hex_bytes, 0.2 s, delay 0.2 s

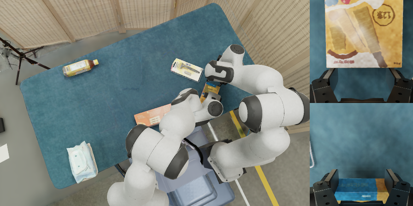R 369 1286 426, -8 98 -18, 92 1 -38, 59. L 300 1293 262, 7 98 19, 93 1 -38, 61. Camera 1342, 1 97 23, 100 -1 0

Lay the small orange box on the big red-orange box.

79E7BD7BE7FA80284F4D67C478B7A07E47FB84E489
